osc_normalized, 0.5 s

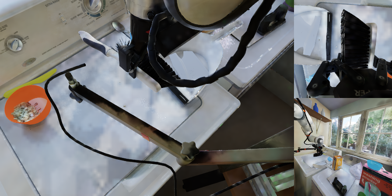R 489 -351 126, 11 8 -99, 88 46 13, 72. Camera 566 -62 533, -13 -44 -89, -96 28 0

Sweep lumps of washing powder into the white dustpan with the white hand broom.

[0.048, 0.112, -0.001, 0.000, -0.016, 0.561, 0.24]
